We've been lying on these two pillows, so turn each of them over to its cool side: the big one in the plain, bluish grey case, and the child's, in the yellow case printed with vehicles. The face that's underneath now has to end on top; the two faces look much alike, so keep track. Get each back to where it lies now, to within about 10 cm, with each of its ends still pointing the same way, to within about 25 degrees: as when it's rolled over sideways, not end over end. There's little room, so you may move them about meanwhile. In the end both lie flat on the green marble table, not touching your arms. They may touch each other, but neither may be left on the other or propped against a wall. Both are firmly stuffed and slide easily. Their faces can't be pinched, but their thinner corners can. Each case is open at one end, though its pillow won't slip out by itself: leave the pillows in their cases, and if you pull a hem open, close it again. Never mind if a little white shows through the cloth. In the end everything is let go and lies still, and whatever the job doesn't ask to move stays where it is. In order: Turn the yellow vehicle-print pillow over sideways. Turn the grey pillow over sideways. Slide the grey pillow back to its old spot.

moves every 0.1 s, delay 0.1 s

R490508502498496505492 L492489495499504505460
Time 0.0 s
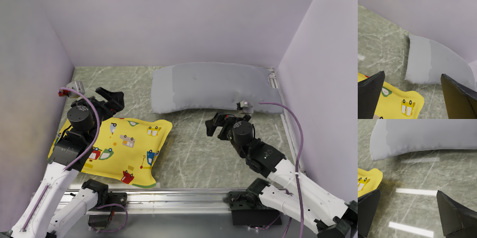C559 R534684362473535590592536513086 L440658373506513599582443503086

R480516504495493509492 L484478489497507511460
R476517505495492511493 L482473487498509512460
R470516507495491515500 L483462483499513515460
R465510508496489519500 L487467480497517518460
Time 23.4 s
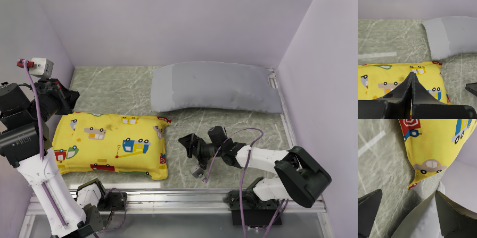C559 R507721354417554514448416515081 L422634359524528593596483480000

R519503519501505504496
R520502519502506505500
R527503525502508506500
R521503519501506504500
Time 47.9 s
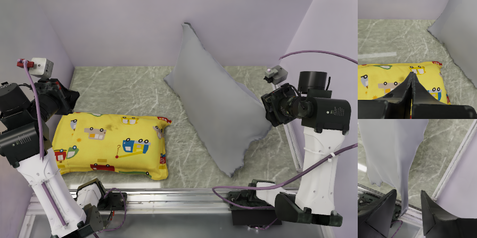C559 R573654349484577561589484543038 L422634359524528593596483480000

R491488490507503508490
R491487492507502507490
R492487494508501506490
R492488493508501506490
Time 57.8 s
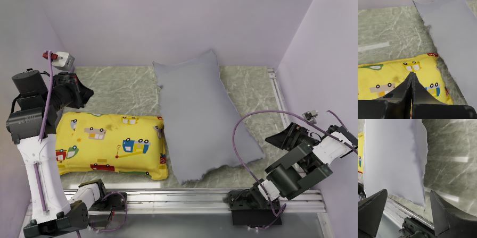C559 R585691347444548568574566514066 L430645370537542583593482467000

R473479499488501498488 L511528534495506510500
R473483498488500497491 L512528534495506510500
R474489498488500495487 L513531535495506510500
R476494499489500494488 L514532536494507509500
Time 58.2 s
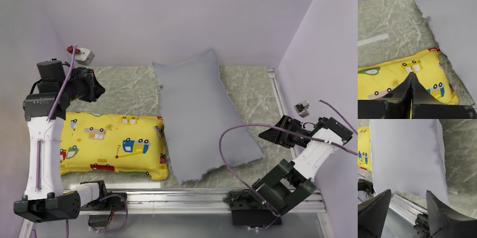C559 R574683346443555561576564512051 L436654379541551575591485461000

R478499500488500493491 L514529535495507509500
R481503502489500492488 L515529535495507509500
R483506504490500490488 L516526535497507509500
R485508507491501489491 L516521534499507508500
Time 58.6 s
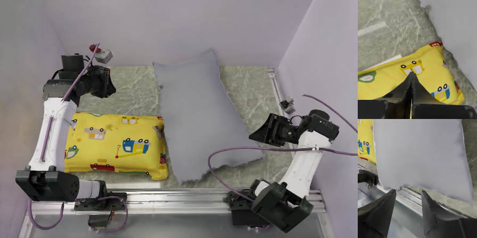C559 R564682343442564551578561512032 L442667388543562565588486455000

R486510510492502489489 L516519534499507508500
R487512513493503489489 L517521534499508507500
R488513515494504489492 L517521534499508507500
R487515517495504488489 L518524533498508507500
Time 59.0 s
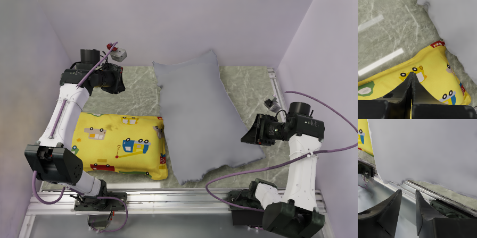C559 R555683342445572541582556512021 L448675397544568558585488449000

R485516519495504488490 L519524532498508508500
R484517520496505489492 L520523532498508508500
R481517521497505489488 L520525530498509508500
R478517522497505489489 L519527529497509507500
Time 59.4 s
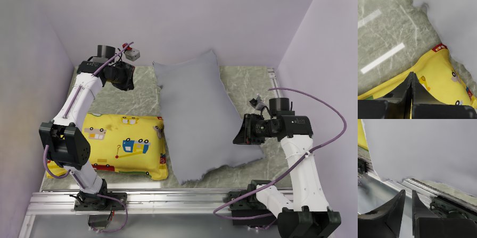C559 R548686342450579534586549514006 L454684406545574551581490443000

R475517522498505489495 L518528527497508507500
R471516522498505489500 L519530525496508507500
R467513522500505488500 L520531523495509508500
R464509522501505489500 L519531522495509508500
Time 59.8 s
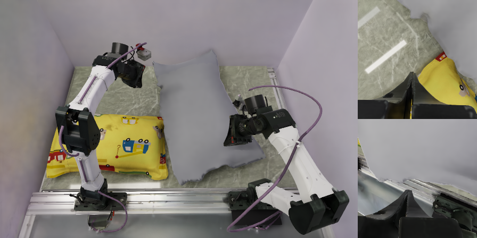C559 R538692341457587523590541514000 L461694415545578545577492437000

R459505522502505489500 L518533520494509508500
R457505521501505489500 L517536516494508508500
R456505519501505489500 L516537514493508508500
R455506517500504489500 L510526507495506506500
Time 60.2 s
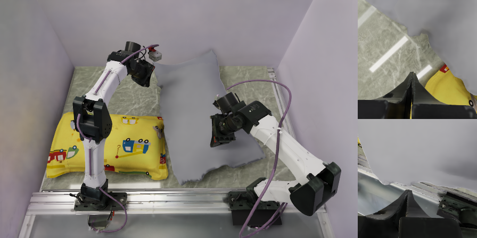C559 R525693342466592516593532516000 L467704423543582538572493431000

R456506513499504488500 L504514501496504504500
R457507510498503487500 L498505495498502503500
R457509507497503487500 L497498496
R458512505497503486500 L498497497
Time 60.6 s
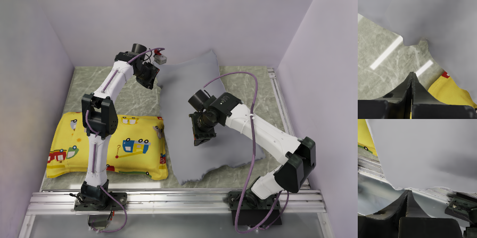C559 R510694343475596510596523518000 L469709424543584534571493430000

R460513504497503486500 L498497497
R461515502498502486500 L498497497
R463518500498501487500 L499497497
R466519499499501487500 L500497498
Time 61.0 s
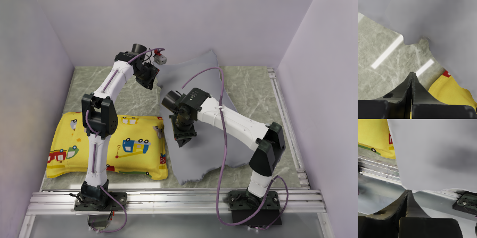C559 R495696342484599503597515520000 L469709423542584534570493429000

R478516501500502490500 L500496499
R482516501501502491500 L501496499
R488515500502502492500 L501496500
R486514501503502493500 L501496500
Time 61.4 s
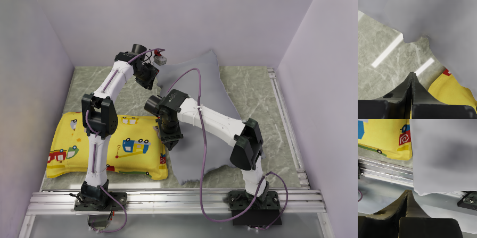C559 R488699340491600500597509521000 L468709423541585533570493429000

R485516500503501493500 L501496501
R488516501503501493500 L501496501
R490515504504501494500 L501496501
R492514505504502494500 L501496501
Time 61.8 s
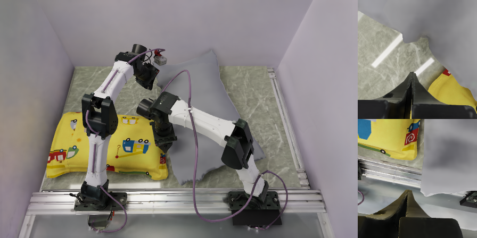C559 R483702338494600498597506522000 L468709423541585533570493429000

R492513505504502495500 L501496501
R491513504504501495500 L500496501
R492514504504501495500 L500497501
R495512504504501495500 L500497500
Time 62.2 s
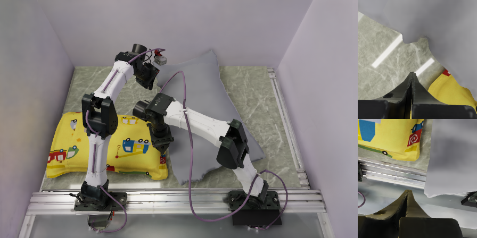C559 R481703337496600498597505523000 L469709423541585533570494429000

R497511506504502496500 L500498500
R499510507504502496500
R499509507505502497500
R499509507505502497500
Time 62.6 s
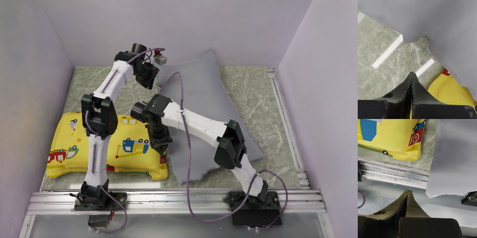C559 R481703337497600497597504523000 L469708423542584534570494429000

R499510508505502497500
R498509507504502497500
R498508505503501498500
R497505503
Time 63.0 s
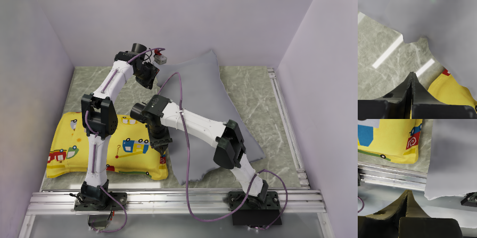C559 R481706338500600500598500521000 L469708423542584534570494429000

R497500502
R498498501
R498498501
R499498500
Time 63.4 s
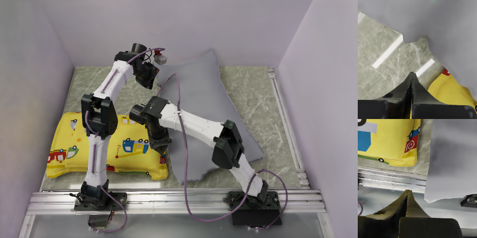C559 R481706339501600501598499521000 L469708423542584534570494429000

R500498500
R500498499
R500498499
R501498499
R501498499
R501498499
R501498499
R501513499501500501500 L500516500499499500500
R501528498502501501500 L501531499499498500500
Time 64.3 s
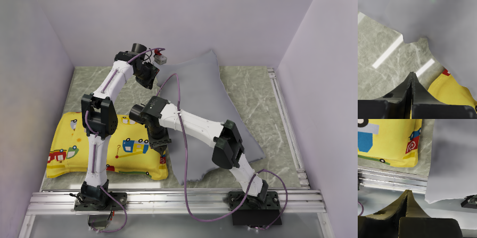C559 R481707339500600502598499521000 L469708423542584534570494429000

R501528498 L501531500
R504528503505503503500 L509528505501496500500
R508525509508504505500 L518519514505495499500
R520519510509505505500 L528516514505494500500
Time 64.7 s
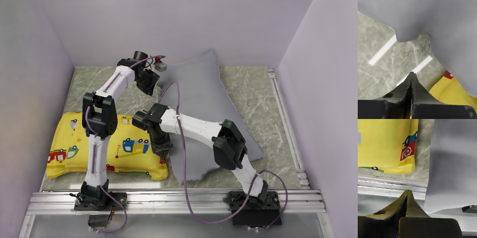C559 R484717337502600502598498520000 L469718422541585533572493431000

R525509513510505506500 L533516510502493501500
R526501510511505506500 L531515503500492501500
R528498506511506506500 L527516498499491502500
R532499500511506503500 L522515492499492501500
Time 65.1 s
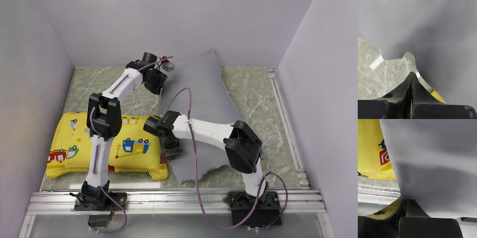C559 R492719336497600509598502517000 L478718422539584538575495434000

R537501496509506501500 L520515486499493501500
R541503494508506500500 L516513481499494500500
R543504493507505499500 L514503480501494500500
R542504494507505499500 L512492483503494498500
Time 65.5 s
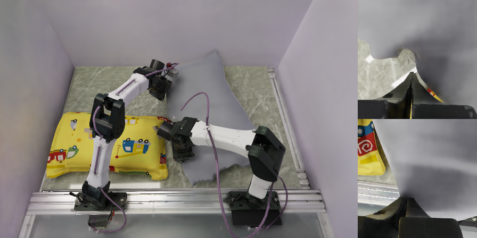C559 R505718332494599516599504513000 L483724415535587536578494438000

R539504496506504498500 L510489487504494498500
R535505499506504497500 L507491490504495499500
R526506502504504497500 L504494496503496499500
R523507504504504496500 L502497497503496500500
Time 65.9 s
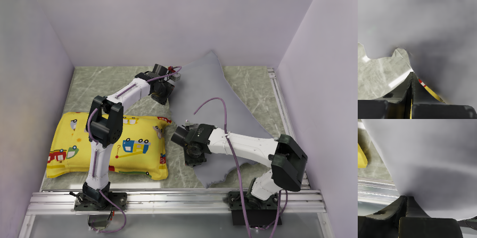C559 R512717329493598520599505512000 L485722410535586538579494440000

R522507504503504496500 L502497497502496500500
R524508504503503495500 L501497496502497500500
R523507504503503495500 L502496496502497500500
R522506505503503495500 L502496497503498500500
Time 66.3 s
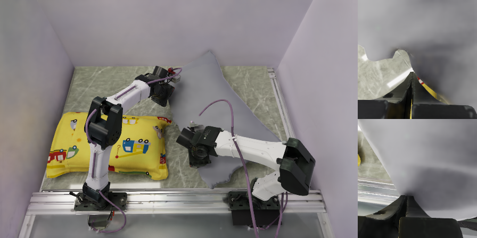C559 R516717329492597521599506511000 L485723408535586539580494441000

R521507505503503495500 L502497498502497500500
R521507505503502495500 L502497498502497500500
R521507505503502495500 L502496498502497500500
R518507505502502494500 L501497499502498500500
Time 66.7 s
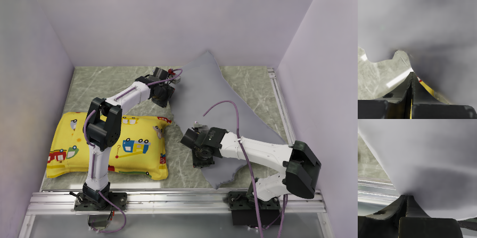C559 R519717328492597522599506510000 L485723406534585539581494442000

R515507505502502494500 L501496501
R513507505502501494500 L501497503
R513507505502501494500 L501497503
R513507505502501494500 L501497503
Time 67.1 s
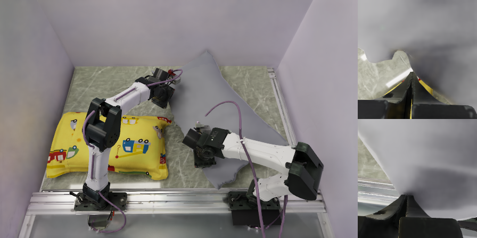C559 R519717328492597523599506509000 L485722406534585539581494442000

R513507505501501494500 L501497503
R512507505501501494500 L501497503
R509505504501501495500 L501497502
R507504502501500496500 L501498502
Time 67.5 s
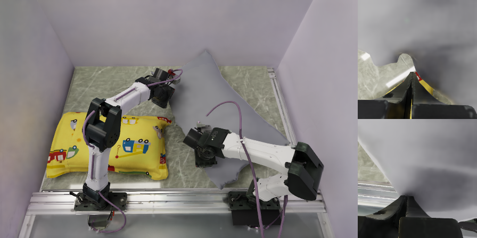C559 R521718330494597524600504508000 L485722406533585540582495443000

R504503500 L501498501
R502503499
R501502499
hold
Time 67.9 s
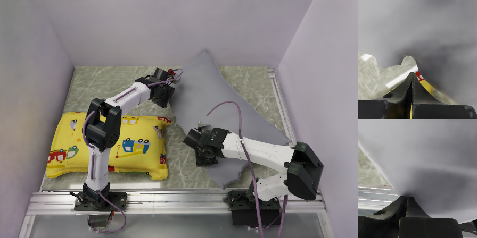C559 R522719330496597525600502508000 L485722407533585541582495443000

hold
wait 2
R514500497500500501500 L502500492500499500500
R529500496502501501500 L504500483
R527499497 L503500484
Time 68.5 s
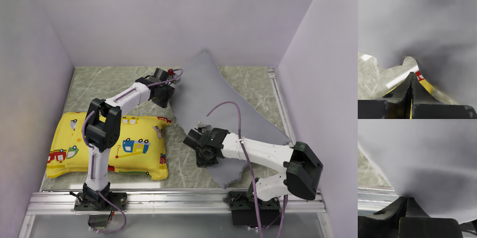C559 R528720329499597525600499507000 L485722404533585541582496443000

R530494501503502503500 L505499483500498500500
R530494503504501503500 L506500484501497500500
R524498502502500502500 L503503486500496501500
R528497505503500502500 L504503485500496501500
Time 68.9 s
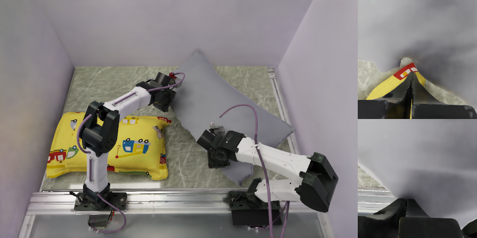C559 R538719329500596528600499504000 L487721398533585542583496444000

R529496508503499503500 L505502487500496501500
R524498507502499503500 L503503489500496500500
R526497509503499503500 L505503489500496500500
R526497511502497503500 L505502491500496500500
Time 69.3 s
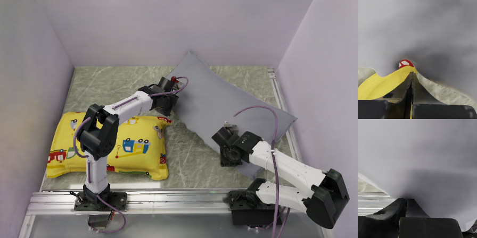C559 R548719332501595531600498501000 L489721394532585543584495445000

R519499509501496503500 L504503493500496501500
R522498514502497504500 L506502494500496501500
R520498517503494505500 L506503495500496501500
R513498516503494506500 L504503496500496501500
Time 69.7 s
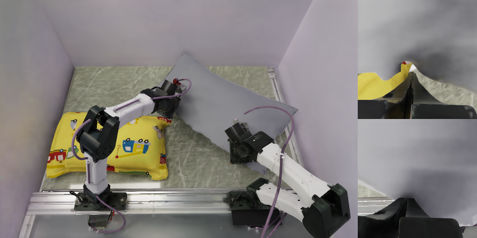C559 R559719334505595530600496498000 L492721391532585543585495447000

R515497524505495506500 L506503496500496501500
R513496530506493506500 L506503497500496502500
R508496530506494507500 L504503499500496502500
R512495537508495506500 L506503500500496502500
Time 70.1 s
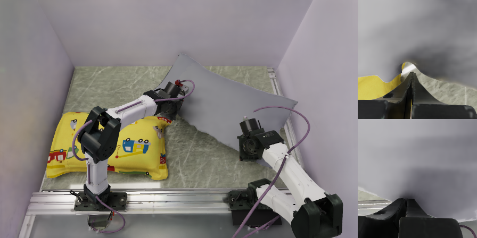C559 R569720338506595529600495494000 L495721389531584544585495448000

R511493542510493506500 L507503503500496502500
R507491542511493507500 L505503505500496502500
R511488550514495506500 L508503507500496502500
R512484557516494506500 L508506508499495502500
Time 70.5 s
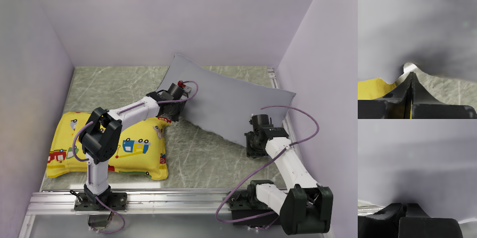C559 R575723341506597525600495495000 L498719388531584545586495450000

R509482556517495506500 L506509507499496503500
R512482562518496505500 L507513507498496504500
R512483564518495505500 L507514507497496505500
R509483559517496505500 L506515508497496505500
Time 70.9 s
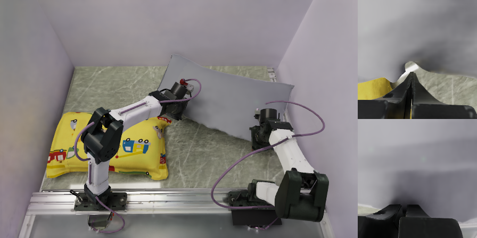C559 R582723349505596527600496495000 L502718389531583547587494452000

R511483564517497504500 L507515508497496505500
R511483567518497504500 L506516507497495505500
R508482562517497504500 L504516507497496505500
R509483563518498504500 L504517507497496505500
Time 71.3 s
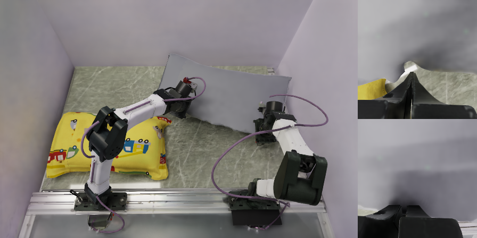C559 R587724359505596529600496493000 L506717391531582548588494453000

R507482560517497504500 L502517506497496505500
R507482559517497504500 L502517507497496506500
R504483553516497504500 L500517506497496506500
R502482548516497503500 L499517505497496506500
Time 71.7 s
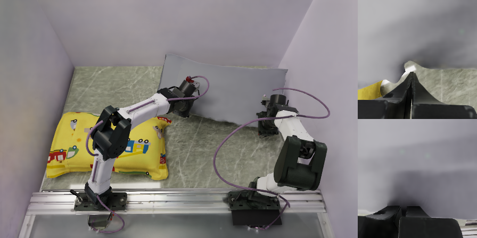C559 R591724367506595531600496493000 L509717392530582548589494455000

R501481545516497503500 L497517504497497506500
R502480544516498503500 L497517504497497506500
R502481544516498504500 L497517504497497506500
R502481542515498504500 L497518504497497506500
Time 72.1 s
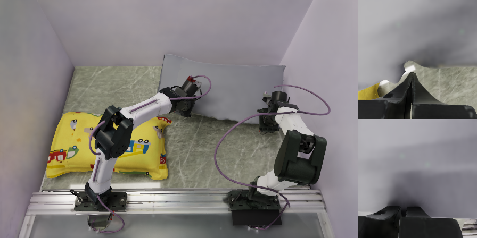C559 R593724371506594533600496493000 L510717392530582548589494456000

R501481541515498504500 L496518505497497506500
R501481541515498503500 L496518505498497506500
R501481540515498503500 L496518505498497506500
R499481537515497503500 L495518504498497506500
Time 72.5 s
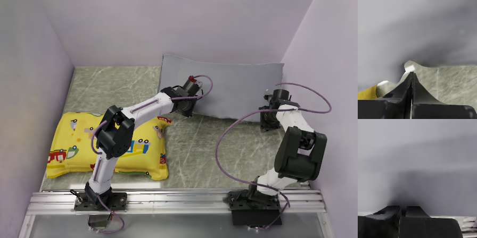C559 R594724374506594533600496492000 L511717392529583548590494457000

R498481535514497503500 L495517504497498506500
R497481533514497503500 L494517504497498505500
R497481532514497503500 L494517504497498505500
R496481532514497503500 L494517504498498505500
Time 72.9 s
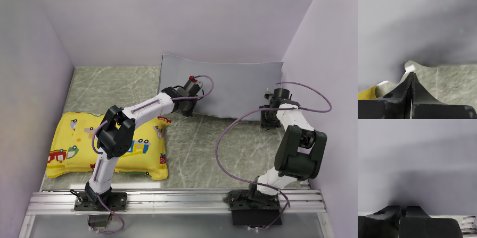C559 R595724375506594534600496492000 L511718392529583548590494457000

R496481531514497503500 L494516503498498505500
R497483529513498503500 L495512502498499504500
R497488522510498503500 L496504501
R497493513506499502500 L498498501
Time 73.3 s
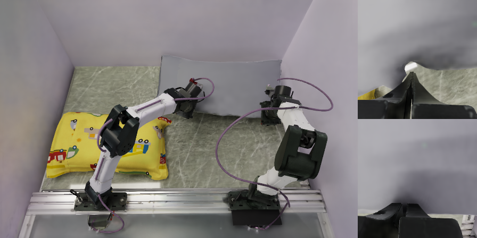C559 R595720381504590543600498494000 L510722393525585547591497458000

R498497505503500502500 L498497500
R498500501 L498498500
R499500499 L499498500
R500501498 L499498500
